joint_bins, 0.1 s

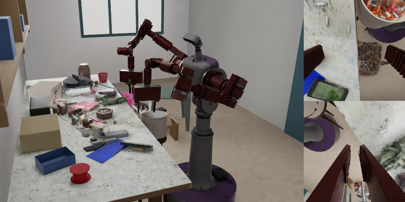R joints 49 60 -29 -98 121 80 0, 407 -280 120, 1 0 -100, 82 -57 1, 13. L joints -37 77 7 -98 -113 84 12, 422 91 116, 3 -3 -100, -100 7 -3, 92. Camera 962 1676 790, -32 -88 -34, -94 34 0

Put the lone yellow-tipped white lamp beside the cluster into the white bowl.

128 128 128 128 128 128 128 36 127 134 141 132 125 118 139 255
